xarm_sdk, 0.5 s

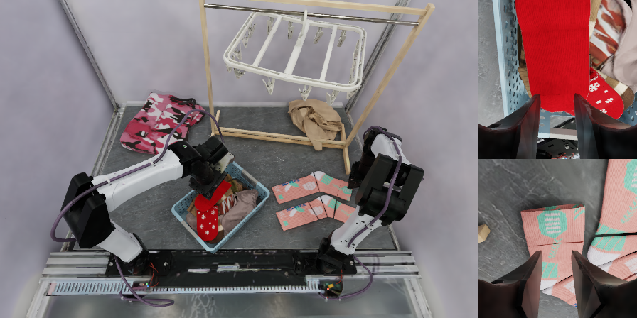R 268 -447 75, -12 -22 -97, -90 44 1, 29. L 199 89 132, 23 -17 -96, -61 -80 0, 32. Camera -193 1 891, 57 -2 -82, -1 -100 2
right.set_servo_cartesian([268.4, -447.5, 75.0, 179.3, -14.3, -115.7])
right.set_gripper_position(286)
left.set_servo_cartesian([199.0, 89.4, 131.8, 180.0, -16.7, -37.3])
left.set_gripper_position(316)

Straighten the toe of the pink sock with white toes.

right.set_servo_cartesian([279.2, -439.5, 76.2, 178.2, -13.2, -116.4])
right.set_gripper_position(295)
left.set_servo_cartesian([199.2, 89.6, 131.8, 180.0, -16.7, -37.3])
left.set_gripper_position(309)
